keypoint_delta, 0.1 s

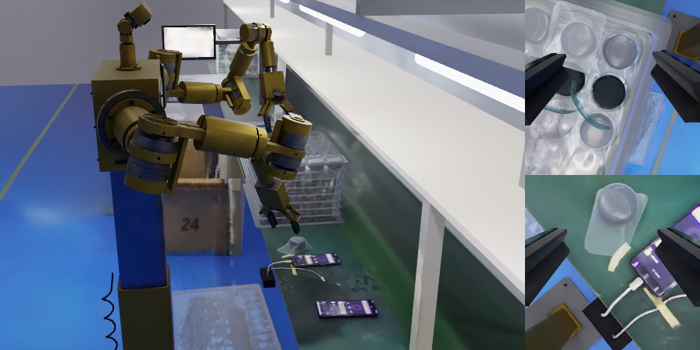R 77 858 1838, 26 86 43, 85 0 -53, 72. L 63 635 2192, 15 94 -30, -89 -1 -45, 71. Camera 958, 0 34 94, 100 0 0

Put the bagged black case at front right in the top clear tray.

R481471463498499502506497498 L509468457496501499505499502
